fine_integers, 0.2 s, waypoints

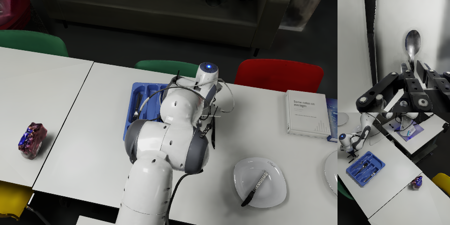R 717 -91 31, 0 1 -100, -15 99 1, 16. Camera 12 -95 1110, 53 12 -84, 22 -98 0
71679,-9056,3057,2316,-31313,-115,1646

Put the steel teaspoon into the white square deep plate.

71456,-8601,7758,2201,-31328,4,1635
